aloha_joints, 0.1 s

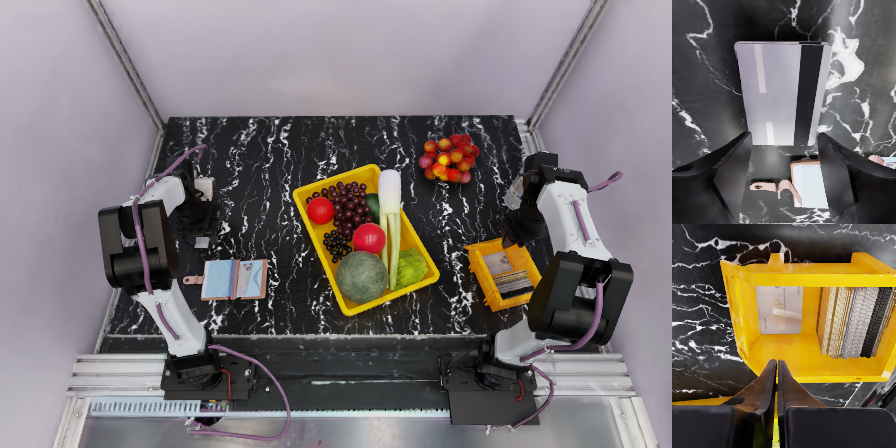R joints -13 88 69 -65 13 62, 264 -372 122, 6 -24 -97, -97 -24 0, 0. L joints 10 108 69 -43 2 11, 329 369 25, 16 0 -99, -2 -100 0, 53. Camera -172 14 963, 50 1 -86, 0 -100 -1
[0.172, 1.881, 1.209, -0.743, 0.033, 0.197, 0.60, -0.223, 1.538, 1.211, -1.142, 0.221, 1.087, 0.00]

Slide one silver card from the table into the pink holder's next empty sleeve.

[0.172, 1.849, 1.230, -0.785, 0.033, 0.197, 0.54, -0.223, 1.538, 1.211, -1.142, 0.221, 1.087, 0.00]
